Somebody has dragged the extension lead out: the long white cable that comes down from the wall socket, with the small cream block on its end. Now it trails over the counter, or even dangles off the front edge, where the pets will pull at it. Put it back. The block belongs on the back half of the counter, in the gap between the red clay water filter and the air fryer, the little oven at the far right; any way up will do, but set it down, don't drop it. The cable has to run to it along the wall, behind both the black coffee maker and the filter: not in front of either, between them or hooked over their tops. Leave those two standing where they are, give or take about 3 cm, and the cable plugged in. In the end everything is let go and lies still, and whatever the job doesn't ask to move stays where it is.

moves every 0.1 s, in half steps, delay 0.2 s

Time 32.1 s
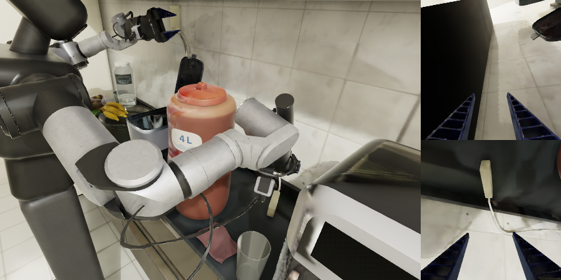C530 R555606389533581548413507548072e476562317 L471514485583485446525596512051e352551508

hold
hold
hold
hold
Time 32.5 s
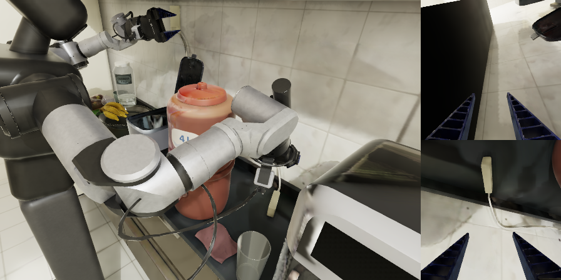C530 R554602389533582547412508547072e476559317 L471514485583485446525596512051e352551508

hold
hold
hold
hold
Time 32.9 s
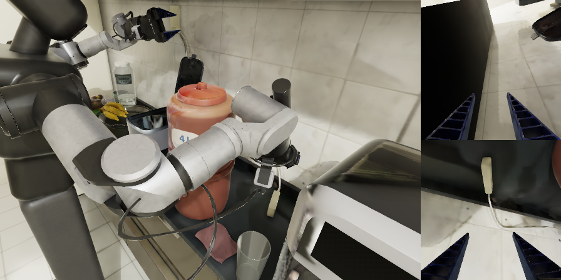C530 R554602389533582547412508547072e476559317 L471514485583485446525596512051e352551508

hold
hold
hold
hold
